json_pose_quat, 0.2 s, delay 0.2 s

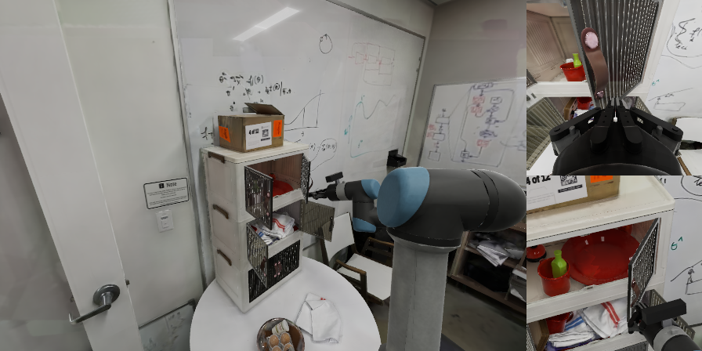R 687 -138 615, 91 20 -37, 22 -98 0, 1. Camera -17 497 1009, 84 -45 -31, -47 -88 -1
{"arm": {"position": [0.687, -0.138, 0.615], "rotation": [0.062, -0.824, -0.089, -0.556], "gripper": 0.001}}

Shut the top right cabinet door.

{"arm": {"position": [0.712, -0.108, 0.612], "rotation": [0.063, -0.824, -0.089, -0.555], "gripper": 0.000}}
